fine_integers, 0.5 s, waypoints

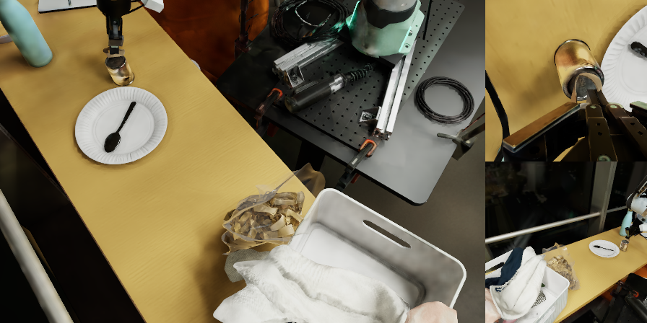R 468 -476 109, 30 -4 -95, 60 78 16, 3. Camera 851 221 919, -36 -28 -89, -61 79 0
46844,-47599,10880,9451,26733,886,347

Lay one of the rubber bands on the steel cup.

46887,-47943,10741,9367,26532,907,15
